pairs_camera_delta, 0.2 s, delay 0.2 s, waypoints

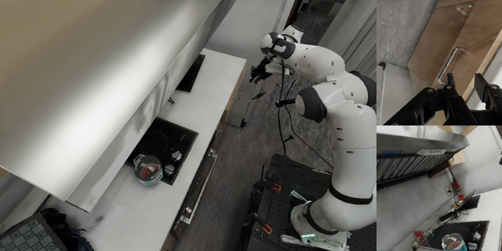R 391 -267 1188, -33 53 78, -94 -11 -32, 33. Camera 1065, 0 -56 -83

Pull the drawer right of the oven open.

position x=+7 y=-11 z=+49 rotation rx=-2.9 ry=+4.3 rz=+14.3 grip=-1
